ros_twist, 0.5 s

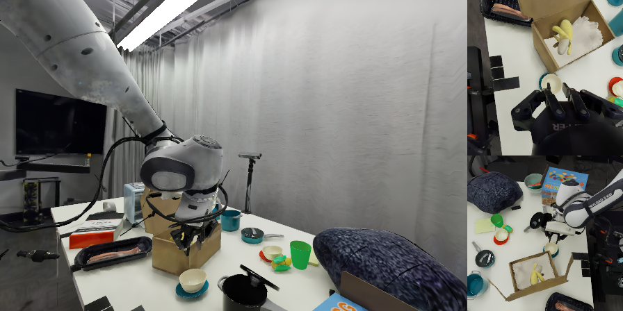R 506 55 139, 16 36 -92, 98 -14 11, 35. Camera 182 -407 444, 72 69 -4, 69 -72 4

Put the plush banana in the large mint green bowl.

twist: {linear: {x: 0.096, y: 0.115, z: 0.029}, angular: {x: -0.23, y: 0.34, z: -0.08}}
gripper: {position: 0.070}
